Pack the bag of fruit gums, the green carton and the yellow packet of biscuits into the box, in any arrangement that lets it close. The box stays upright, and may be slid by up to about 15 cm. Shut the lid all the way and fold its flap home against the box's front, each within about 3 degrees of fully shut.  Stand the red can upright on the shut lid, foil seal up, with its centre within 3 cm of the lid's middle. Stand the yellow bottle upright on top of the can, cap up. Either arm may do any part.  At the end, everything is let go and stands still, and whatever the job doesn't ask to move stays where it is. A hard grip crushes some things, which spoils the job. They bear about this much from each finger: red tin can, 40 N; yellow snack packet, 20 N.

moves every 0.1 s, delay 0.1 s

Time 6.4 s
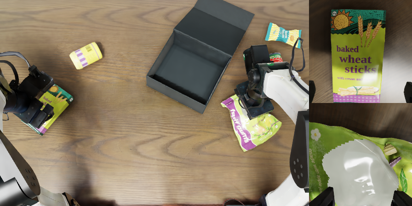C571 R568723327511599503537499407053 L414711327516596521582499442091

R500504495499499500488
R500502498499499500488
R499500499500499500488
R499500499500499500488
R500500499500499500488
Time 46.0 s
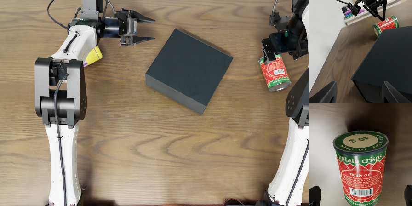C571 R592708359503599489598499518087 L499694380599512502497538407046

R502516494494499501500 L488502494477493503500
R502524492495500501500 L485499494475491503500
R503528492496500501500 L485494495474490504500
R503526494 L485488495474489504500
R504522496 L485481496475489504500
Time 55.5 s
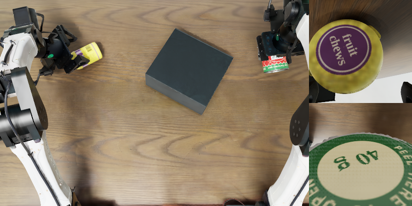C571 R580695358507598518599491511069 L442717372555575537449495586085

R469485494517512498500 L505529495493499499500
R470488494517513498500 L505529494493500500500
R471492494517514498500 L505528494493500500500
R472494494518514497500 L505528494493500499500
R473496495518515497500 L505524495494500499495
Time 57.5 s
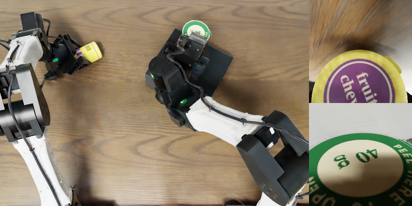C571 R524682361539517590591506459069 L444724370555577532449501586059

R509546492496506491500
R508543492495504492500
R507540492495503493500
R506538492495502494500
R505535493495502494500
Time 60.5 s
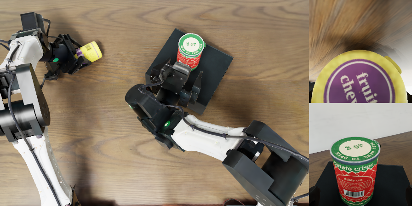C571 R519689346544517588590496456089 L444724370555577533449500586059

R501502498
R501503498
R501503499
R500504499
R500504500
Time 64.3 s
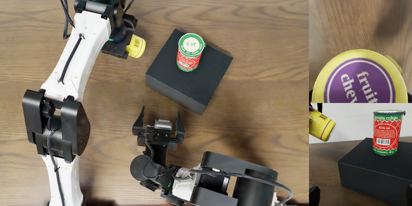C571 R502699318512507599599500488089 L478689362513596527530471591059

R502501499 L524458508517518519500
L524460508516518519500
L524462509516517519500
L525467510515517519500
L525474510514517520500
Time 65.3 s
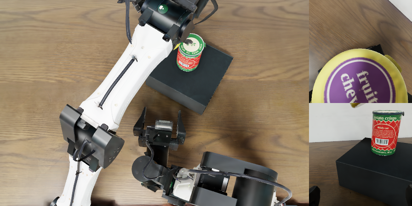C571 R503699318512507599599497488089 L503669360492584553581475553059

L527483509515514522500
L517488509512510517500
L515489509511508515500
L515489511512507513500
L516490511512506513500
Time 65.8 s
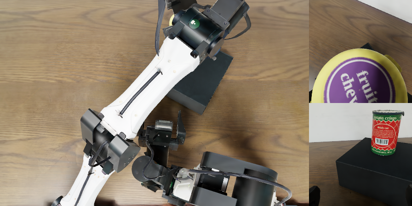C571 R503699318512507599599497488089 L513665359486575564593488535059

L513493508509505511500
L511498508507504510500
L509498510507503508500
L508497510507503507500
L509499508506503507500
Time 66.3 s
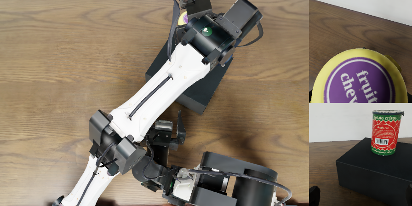C571 R503699318512507599599497488089 L517664360483570570596496528059

L507502507505502507500
L504506507503501506500
L503510507502500506500
L502511507502499505500
L502510507502499504500
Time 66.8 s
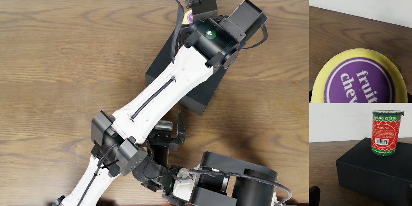C571 R503699318512507599599497488089 L519664360483567572597498525059

L502507507502499504500
L503505507502499503500
L503504507503499503500
L503500507503499502500
L502496506504500501500
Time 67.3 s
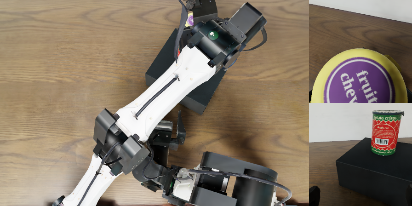C571 R503699318512507599599497488089 L519667361480568571597502525059

L501494504503500500500
L500495502
L499497500
L500498500
hold
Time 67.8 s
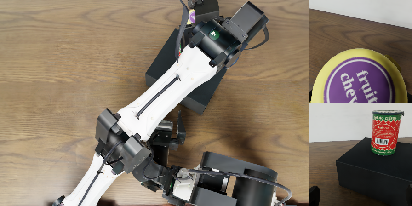C571 R503699318512507599599497488089 L520666362480565573597501525059

hold
L500503500
L500506500
L500511500
L499517499
L497515497
L496507496
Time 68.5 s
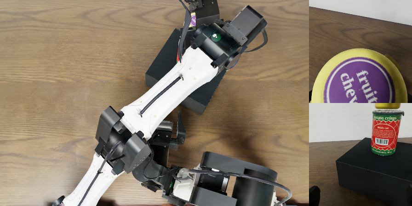C571 R503699318512507599599497488089 L521670363480565573597502525059

L496508494
L496510495
L496510496
L496510496497500500500
L496509496497500500527
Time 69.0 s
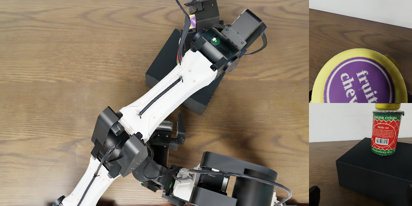C571 R503699318512507599599497488089 L521671363480563575597501526059

L496508496497501500527
L497502494497500499514
L498497492
L500489487
L505480483500500496500
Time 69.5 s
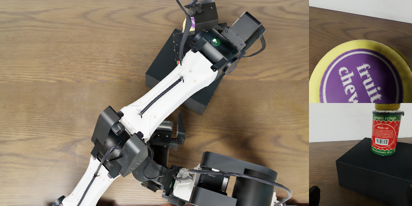C571 R503699318512507599599497488089 L519672361478565573597505525085

L508472479502500494500
L508468477503500493500
L507462475505499492500
L505454474506498490500
L504450474508498489500
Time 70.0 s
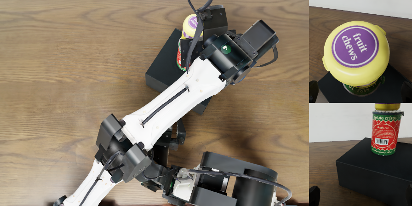C571 R503699318512507599599497488089 L523667353479565573597506523085

L503449476508497488500
L499458481507497489500
L499467487506497490500
L497482492503497493500
L497487494502498494500
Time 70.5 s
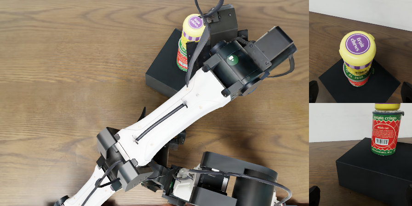C571 R503699318512507599599497488089 L525654346483561578597498523085

L497491496501498495500
L497493496500499496500
L497493496500499496500
L497493496500499496500
L497493496500499496500
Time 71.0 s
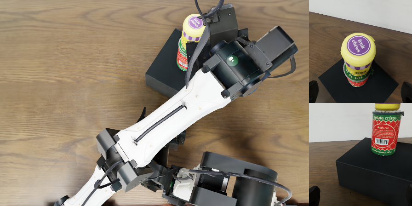C571 R503699318512507599599497488089 L525653345483560578597496524085

L498494496500500497500
L498496497
L500500498
L502505500
L503507501
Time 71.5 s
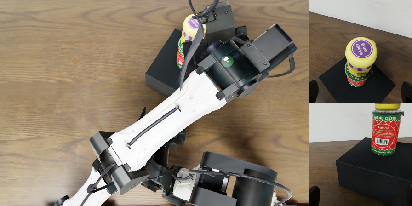C571 R503699318512507599599497488089 L524649344485560579596492525085

L502507501
L502507501
L502505501
L501502501
L501501501
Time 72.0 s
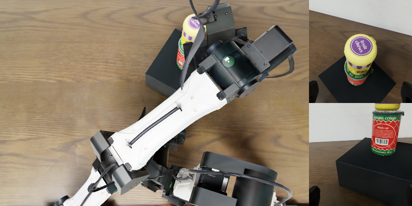C571 R503699318512507599599497488089 L524650344485561578597492525085

hold
hold
L501502501
hold
hold
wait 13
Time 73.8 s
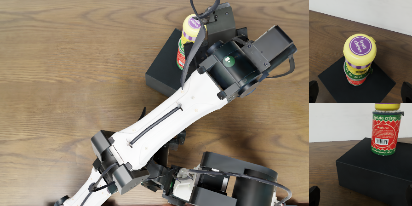C571 R503699318512507599599497488089 L524651344485561578597492525085

done
